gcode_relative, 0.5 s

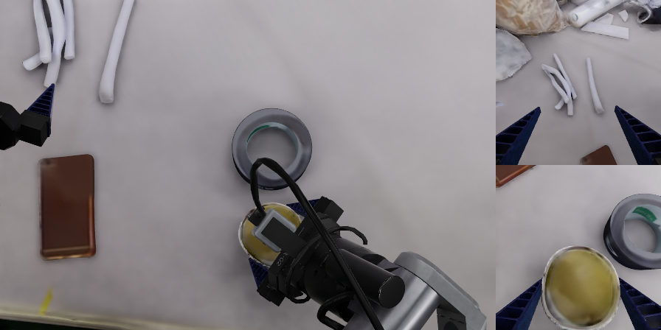R 252 -34 49, 34 51 -79, 83 -56 0, 95. L 436 309 206, 78 -23 -59, -29 -96 -1, 103. Camera 191 0 1003, 17 0 -99, 2 -100 0

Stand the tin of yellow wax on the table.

T1 G91 G1 X-6.3 Y53.3 Z-1.3 A-0.5 B0.3 C5.1 S80.2
